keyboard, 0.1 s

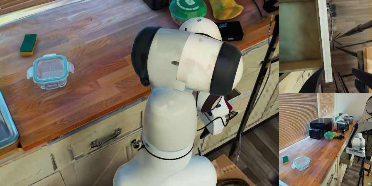R 212 1102 692, -11 99 -8, 40 -3 -91, 80. Camera 1212, 0 79 61, 100 0 0

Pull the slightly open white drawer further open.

> d2 s3
